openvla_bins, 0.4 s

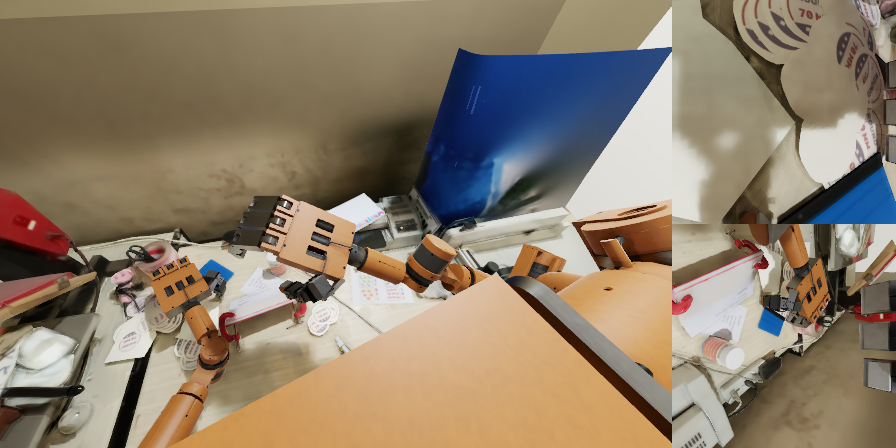R -131 103 513, -32 52 79, 44 82 -36, 88, tips -131 -41 141, -191 -138 125, -170 -170 123, -143 -195 110. L -458 240 804, 8 72 69, -100 6 6, 115, tips -130 41 142, -208 171 111, -182 201 109, -152 224 99. Base. Head -25 48. Camera 783, 0 -65 -76

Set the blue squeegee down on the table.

128 128 128 128 128 128 194 128 128 128 128 128 128 128 128 128 128 128 128 127 126 130 126 127 127 241 129 127 129 128 128 128 128 128 128 128 128 128 128 128 128 128 128
